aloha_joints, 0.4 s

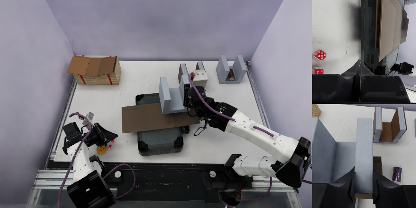R joints 49 66 58 -21 37 21, 288 -108 261, 91 14 -39, 14 -99 -5, 25. L joints 33 43 16 -39 59 -6, 169 241 92, 64 -60 -47, 7 -57 82, 0. Camera -203 21 949, 54 2 -84, 0 -100 -2
[0.571, 0.748, 0.287, -0.683, 1.029, -0.105, 0.00, 0.855, 1.150, 1.020, -0.375, 0.644, 0.366, 0.28]

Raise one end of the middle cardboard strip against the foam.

[0.571, 0.748, 0.287, -0.683, 1.029, -0.105, 0.00, 1.188, 1.343, 1.083, -0.504, 0.966, 0.659, 0.16]
